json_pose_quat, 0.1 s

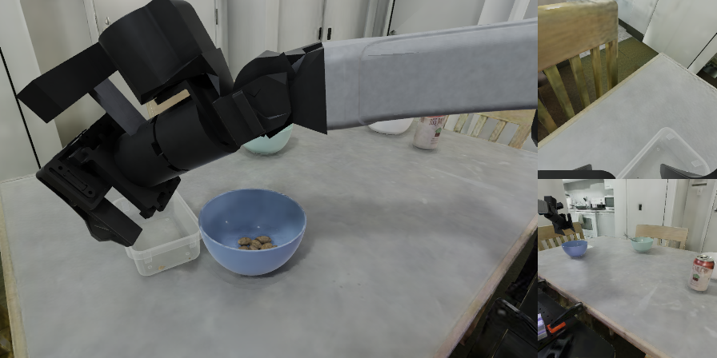R 543 439 111, 75 43 -51, 61 -75 26, 74. Camera 202 511 323, 66 -59 -47, -65 -76 4
{"arm": {"position": [0.543, 0.439, 0.111], "rotation": [0.055, -0.796, -0.348, -0.492], "gripper": 0.074}}

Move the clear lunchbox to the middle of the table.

{"arm": {"position": [0.542, 0.437, 0.051], "rotation": [0.049, -0.805, -0.364, -0.466]}}
